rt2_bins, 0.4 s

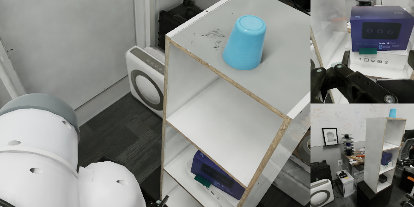R 472 -165 -117, 95 22 -20, 22 -97 -2, 88. Camera 197 -353 745, 43 46 -78, 73 -68 0

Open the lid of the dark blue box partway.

0 128 128 119 127 129 128 1
